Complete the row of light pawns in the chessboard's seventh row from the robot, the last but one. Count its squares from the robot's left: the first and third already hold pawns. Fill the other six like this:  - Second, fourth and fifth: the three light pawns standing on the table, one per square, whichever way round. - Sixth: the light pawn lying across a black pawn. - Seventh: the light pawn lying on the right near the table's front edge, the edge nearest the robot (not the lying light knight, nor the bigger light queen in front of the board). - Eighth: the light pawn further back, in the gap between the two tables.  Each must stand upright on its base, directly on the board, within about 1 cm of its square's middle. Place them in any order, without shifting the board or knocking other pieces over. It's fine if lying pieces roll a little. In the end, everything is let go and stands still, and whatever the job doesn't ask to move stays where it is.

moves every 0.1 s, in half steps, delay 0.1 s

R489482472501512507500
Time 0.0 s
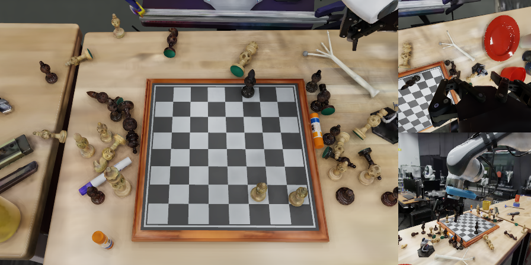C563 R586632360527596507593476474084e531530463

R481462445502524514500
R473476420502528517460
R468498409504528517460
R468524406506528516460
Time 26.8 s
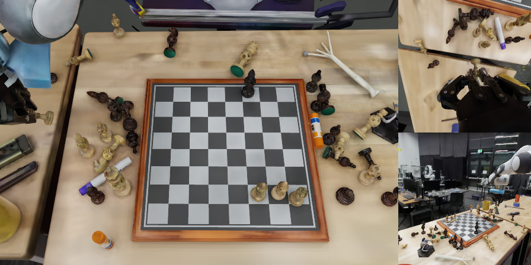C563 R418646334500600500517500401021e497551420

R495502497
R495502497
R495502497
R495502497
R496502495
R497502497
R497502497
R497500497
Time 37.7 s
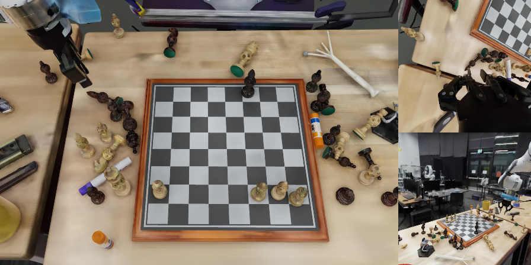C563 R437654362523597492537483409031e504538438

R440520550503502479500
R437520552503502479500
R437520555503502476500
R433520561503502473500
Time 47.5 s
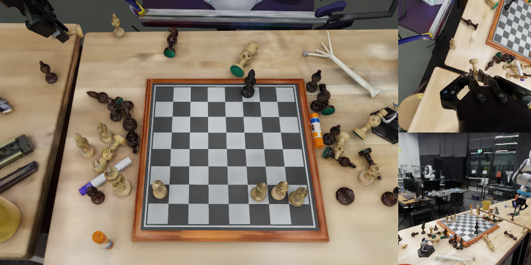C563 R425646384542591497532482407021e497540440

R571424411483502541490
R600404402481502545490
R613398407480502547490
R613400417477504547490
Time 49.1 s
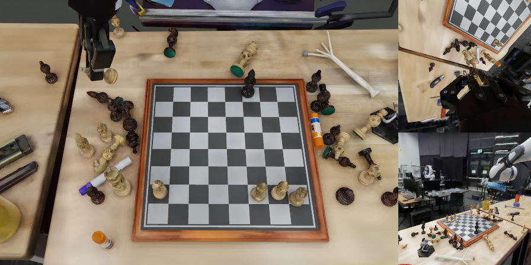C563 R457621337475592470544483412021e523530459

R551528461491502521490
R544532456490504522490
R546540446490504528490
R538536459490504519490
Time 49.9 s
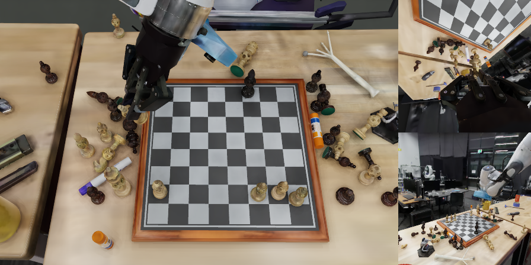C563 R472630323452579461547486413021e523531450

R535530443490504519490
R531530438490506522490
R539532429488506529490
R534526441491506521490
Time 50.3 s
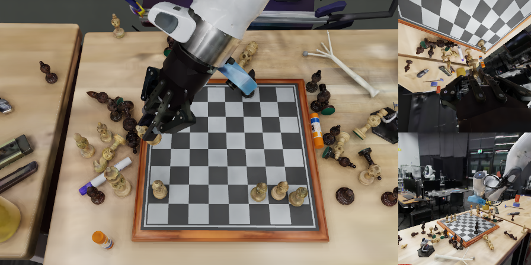C563 R477634315444571458549487414021e521533443

R537532439490504522490
R535536437490504525490
R539542432488504529490
R535536446490504522490
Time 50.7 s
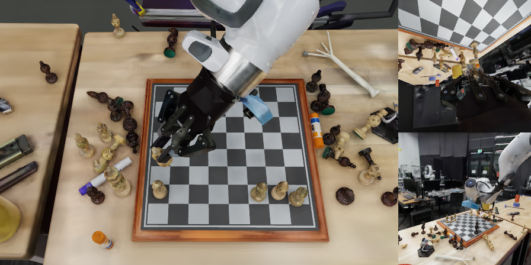C563 R483639307435561455549489414021e519537434

R527548455492504515490
R515554468495504510490
R507556475495504507490
R506554479497502505490
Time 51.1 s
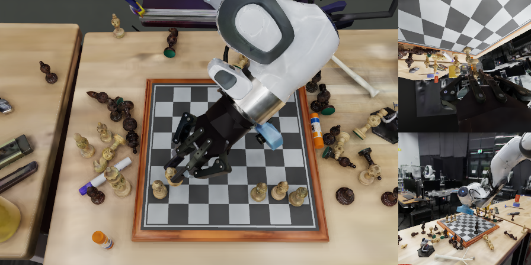C563 R487647302431556454549489414021e518541425

R505546482497502505490
R504536486
R502528493
R500522494
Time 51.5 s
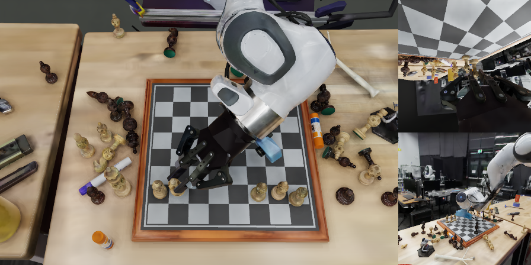C563 R488654300431555454549489414021e517544420

R499518498
R499514498
R499514498
R499516498
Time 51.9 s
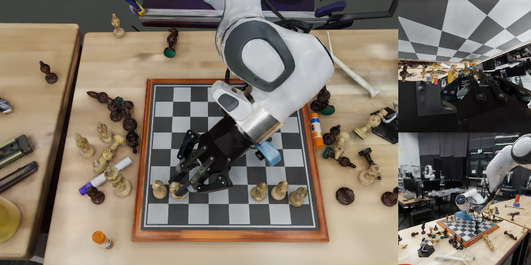C563 R488657300431555454549489414021e516546418

R499512498
R497506500
hold
hold
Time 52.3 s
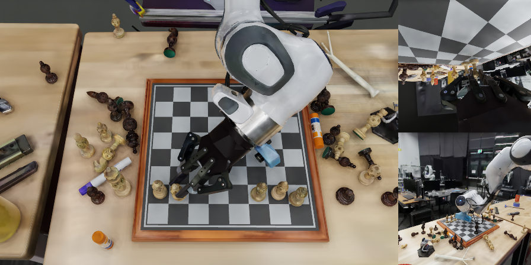C563 R488659300430555454549489414021e516547417

hold
hold
hold
hold
hold
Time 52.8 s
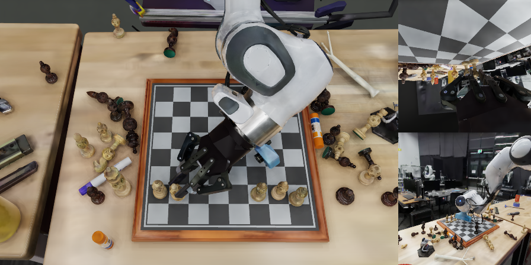C563 R488658300430554454549489413021e516547417

hold
hold
hold
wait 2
R500500500500500500514
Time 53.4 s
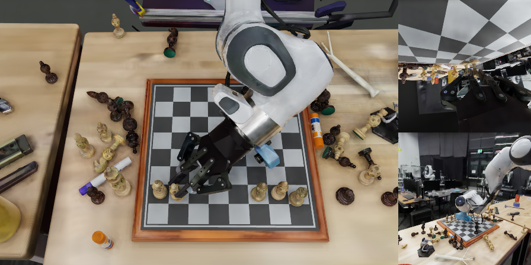C563 R488658300429554454549489413021e516547417

R500500500500500500510
R500500500500500500510
hold
hold
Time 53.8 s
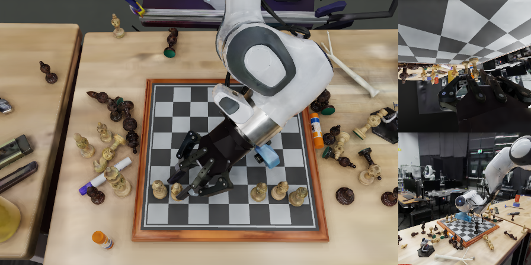C563 R488658300429554454549489413031e517546417

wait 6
R503492500
R504484502
R505446503506500495500
R510408505513498491500
R536398514527496479500
R561402521536492471500
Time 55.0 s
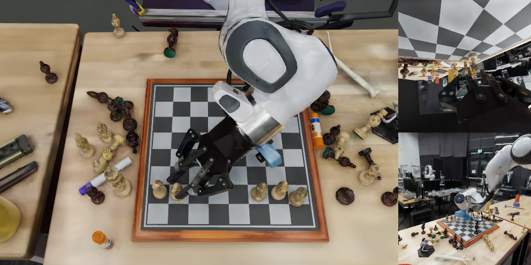C563 R489651299430558457547492412031e518544420

R583434528541490467500
R596464533541488465500
R573486526530488474500
R572500525532488472500
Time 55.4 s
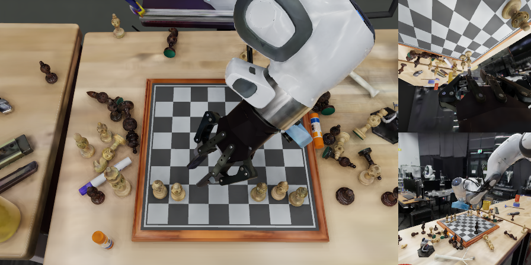C563 R502643302442575468549500413031e520540426

R573506526533490471500
R559504522529492475500
R568502520530490474500
R575504522533490471500
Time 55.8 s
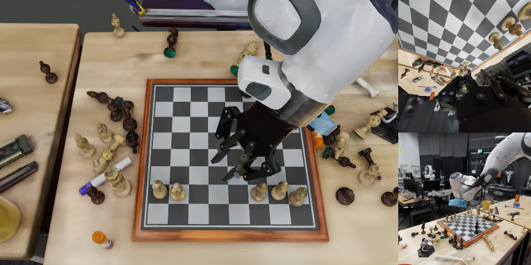C563 R511645305453585477552505415031e521540427

R561504518529490475500
R570506516529490472500
R578510517532488467500
R564508513526490472500
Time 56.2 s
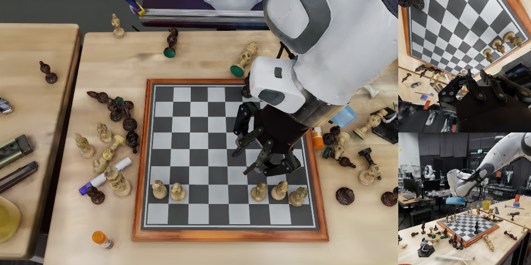C563 R521646309465593488556511418031e521541426

R573508511529490469500
R581508514531488465500
R569506512526490469500
R576506511526490466500
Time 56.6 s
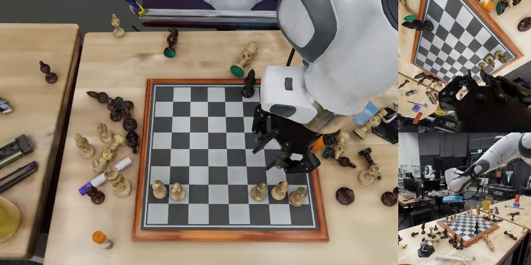C563 R532648312477597500560514421031e520543422

R583506513531488462500
R569502509525490468500
R577502510527490464500
R584504511528490459500
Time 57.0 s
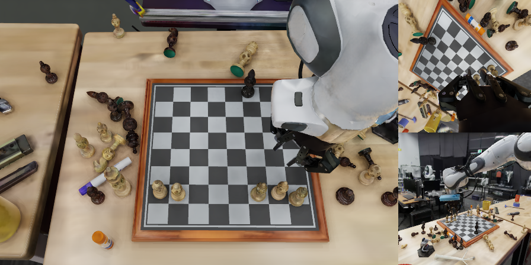C563 R541649314490599511565515425031e519546418

R572500509524490466500
R579502508524490463500
R587502512525490459500
R574500509522492465500
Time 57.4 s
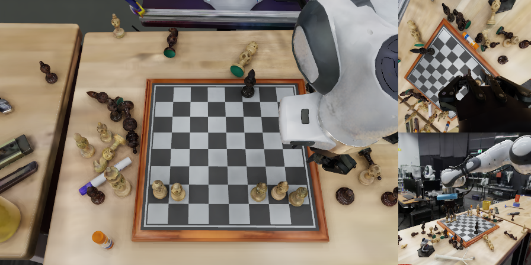C563 R552651317503597524569515429031e518550413

R573504508521490463500
R570506508521492463500
R570506508521492463500
R555500502515494471500
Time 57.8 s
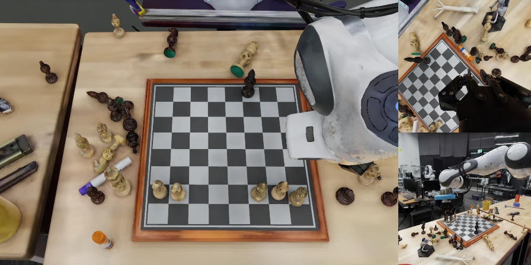C563 R561654320516593534573512433031e516555407

R547504499512494474500
R541504499510494475500
R537504500509494476500
R534502499510496478500
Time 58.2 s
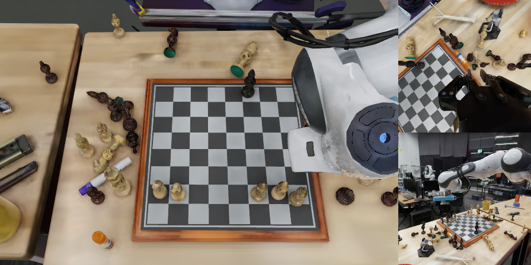C563 R565657321523589539575509435031e515560404

R530500498509496479500
R528498499507496481500
R527498498507496481500
R528496499505496482500
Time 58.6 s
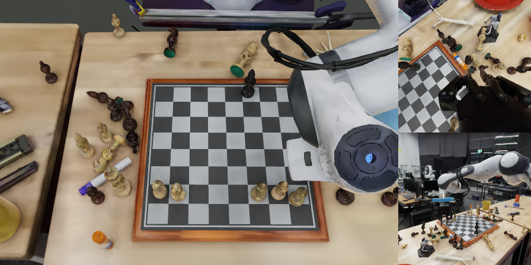C563 R568659321527586543577508436031e514563401

R524494497505498485500
R520488496504498486500
R517484496501498489500
R514482495501498489500
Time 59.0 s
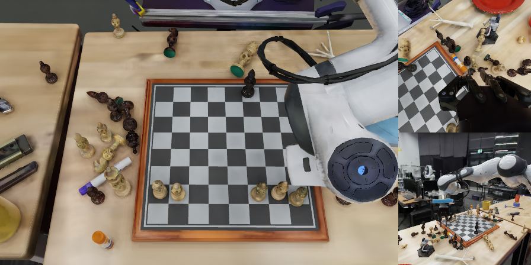C563 R569661321530584545577507437031e514565400

R513482497499498490500
R513482497501498492500
R509486498499498493500
R506490498
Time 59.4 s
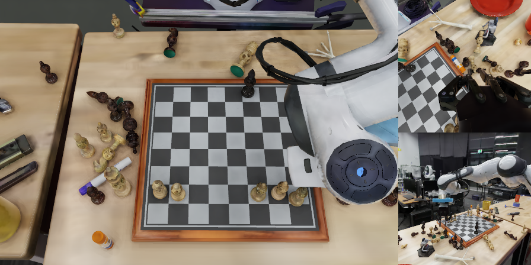C563 R570659321532583545578505437031e514566400

R503496500
hold
hold
hold
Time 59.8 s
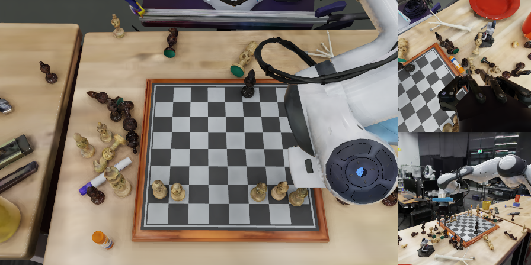C563 R571659321533583545578503437031e514566400

R509520516501502502500
R519540531
R520550533
R518554527
R513544518
R509534511
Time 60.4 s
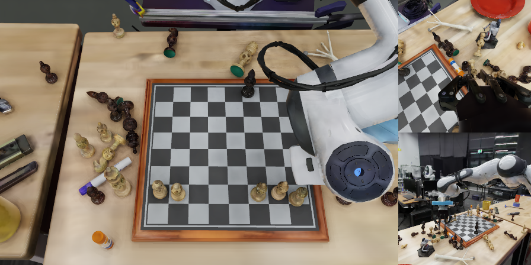C563 R574665325533582547578504438031e514566399

R505526506
R504522505
R503520503
R501520502
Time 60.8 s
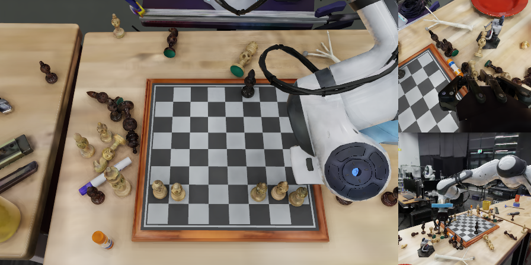C563 R575667326533582547578504438031e514566399

R500518500
R500516500
R499514498
R499512498
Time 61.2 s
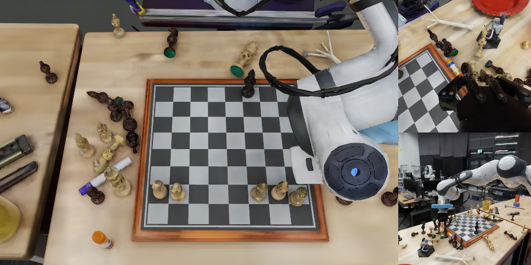C563 R575668326533582547578504438031e514566399

R499512498
R499512498
R497510500497502503469
R496506501497502503469
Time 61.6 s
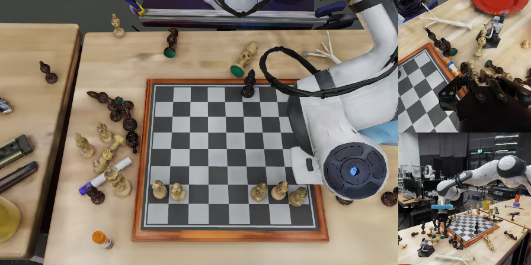C563 R575669326534582546578503437028e514566399

R494502502498502501472
R494500502498502501478
R494500502500502503479
R496500501500500503479
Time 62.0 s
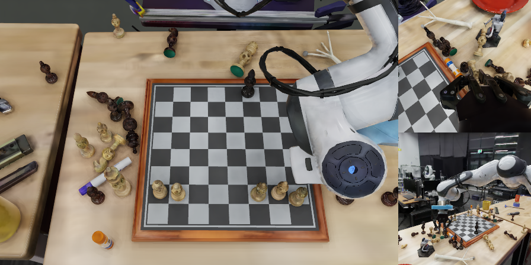C563 R575670326534583545577503437021e514566399

R497500503
hold
hold
hold
